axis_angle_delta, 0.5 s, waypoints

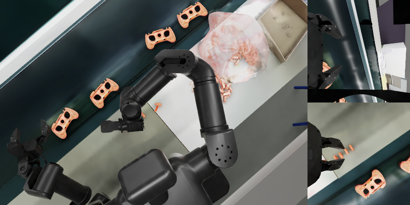R 241 -29 35, 1 0 -100, 89 -46 1, 43. L 480 359 111, 78 -17 -60, -23 -97 -3, 108. Camera 211 -120 1350, 4 -2 -100, -54 -84 0

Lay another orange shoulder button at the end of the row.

right position: 0.5 -5.2 0.1; rotation: 0.01 0.01 -1.00 34.4; gripper: 4.4
